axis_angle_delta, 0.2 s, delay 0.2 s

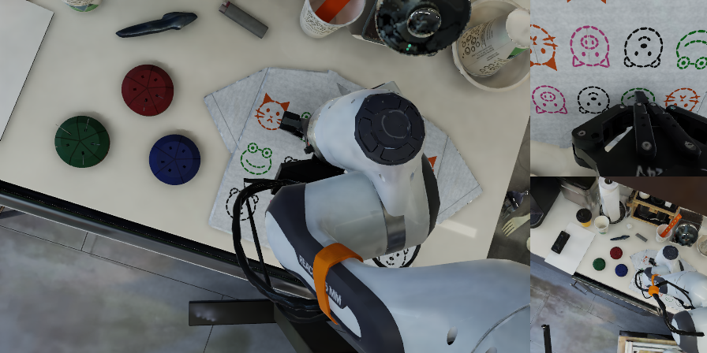R 512 104 195, 6 -2 -100, 32 95 0, 2. Camera 439 300 1010, 1 -15 -99, 1 -99 15

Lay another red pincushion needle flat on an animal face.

position: 0.0 0.0 0.0; gripper: 1.7
